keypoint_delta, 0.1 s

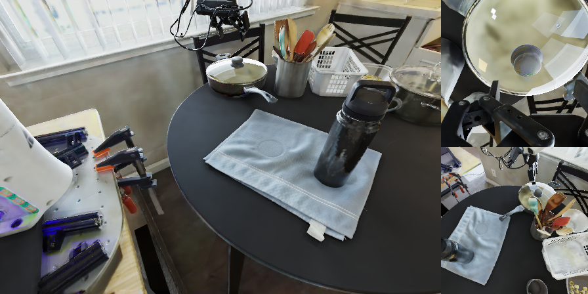R 37 268 891, 18 95 27, -85 1 53, 89. Camera 481, -3 69 73, 100 4 0

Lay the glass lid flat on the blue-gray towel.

R500506507499500503500496506
